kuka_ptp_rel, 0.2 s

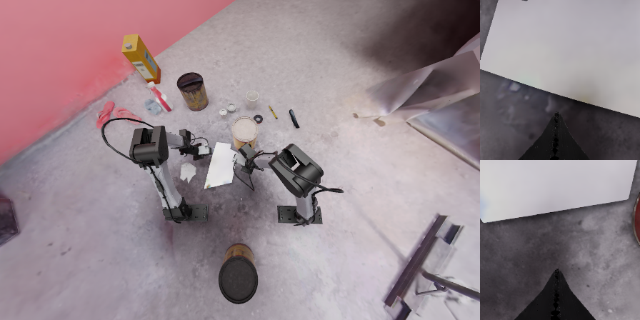R joints 42 124 57 -9 -10 -28, 264 -11 88, 7 27 -96, 94 -34 -3, 0. L joints 8 136 65 -18 30 93, 352 244 56, 6 -50 -87, -100 -9 -2, 0. Camera 64 0 907, 29 2 -96, 2 -100 -2

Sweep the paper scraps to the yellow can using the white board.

R: PTP_REL {A1 0.33, A2 5.87, A3 3.28, A4 3.14, A5 -1.22, A6 -2.63}
L: PTP_REL {A1 -0.62, A2 0.36, A3 -0.60, A4 -0.01, A5 -3.91, A6 4.83}
